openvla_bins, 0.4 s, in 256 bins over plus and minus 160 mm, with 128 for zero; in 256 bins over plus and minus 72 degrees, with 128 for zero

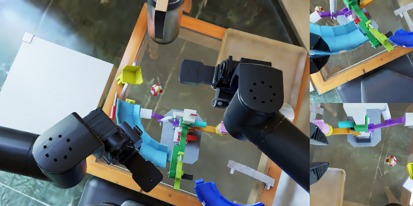R 169 -22 901, -5 17 98, 16 -97 18, 31. L -59 119 851, 13 26 96, -73 68 -8, 3. Camera 1086, 0 -19 -98

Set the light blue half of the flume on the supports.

128 128 128 128 128 128 85 146 137 122 127 126 131 0
